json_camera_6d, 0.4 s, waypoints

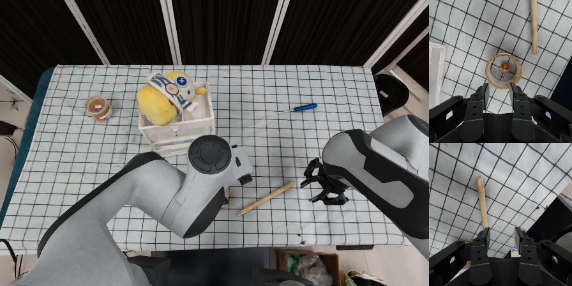R 276 139 713, -33 51 79, 48 81 -33, 35. L -1 120 703, 2 32 95, 38 87 -30, 30. Camera 870, 1 -37 -93
{"right": {"position": [0.276, 0.139, 0.713], "rotation": [0.814, -0.273, 0.514, 0.479, 0.815, -0.327], "gripper": 0.035}, "left": {"position": [-0.001, 0.120, 0.703], "rotation": [0.923, -0.370, 0.104, 0.384, 0.874, -0.298], "gripper": 0.030}}

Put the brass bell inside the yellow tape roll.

{"right": {"position": [0.276, 0.139, 0.713], "rotation": [0.812, -0.272, 0.517, 0.478, 0.818, -0.320], "gripper": 0.036}, "left": {"position": [0.007, 0.123, 0.705], "rotation": [0.925, -0.370, 0.082, 0.375, 0.862, -0.341], "gripper": 0.030}}
